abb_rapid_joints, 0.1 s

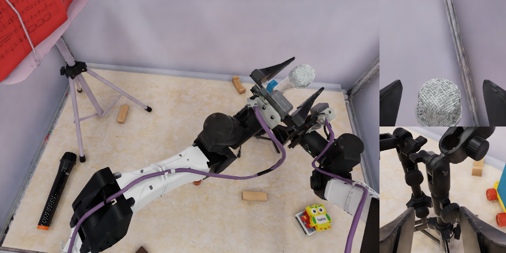R joints -5 106 48 59 -48 2, 474 -223 167, 74 68 1, 68 -73 -4, 43. L joints -50 127 106 59 4 15, 419 -189 424, 46 -65 61, -67 -70 -24, 77. Camera 69 0 797, 49 5 -87, 11 -99 0
T_ROB_R: MoveAbsJ [-5.5,105.7,48.1,59.1,-48.0,2.3], vmax, fine, tool0;
T_ROB_R: g_MoveTo 42.9;
T_ROB_L: MoveAbsJ [-49.7,127.2,106.2,58.9,4.3,14.9], vmax, fine, tool0;
T_ROB_L: g_MoveTo 76.9;

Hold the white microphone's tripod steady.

T_ROB_R: MoveAbsJ [-4.4,105.8,49.7,58.1,-47.4,1.0], vmax, fine, tool0;
T_ROB_R: g_MoveTo 42.2;
T_ROB_L: MoveAbsJ [-50.1,129.3,106.5,58.5,3.6,14.8], vmax, fine, tool0;
T_ROB_L: g_MoveTo 75.8;
